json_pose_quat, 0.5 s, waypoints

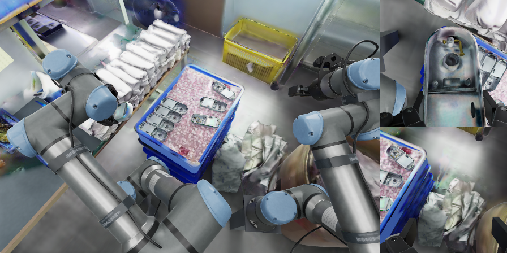R 377 -369 424, 48 0 -88, -2 -100 -1, 87. L 272 330 388, 18 -11 -98, 98 1 18, 66. Camera -136 39 1046, 49 2 -87, 6 -100 1
{"right": {"position": [0.377, -0.369, 0.424], "rotation": [0.000, -0.968, 0.010, -0.249], "gripper": 0.087}, "left": {"position": [0.272, 0.330, 0.388], "rotation": [0.103, 0.703, 0.703, 0.026], "gripper": 0.066}}

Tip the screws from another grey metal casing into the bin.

{"left": {"position": [0.242, 0.346, 0.425], "rotation": [0.113, 0.542, 0.833, 0.017], "gripper": 0.036}}
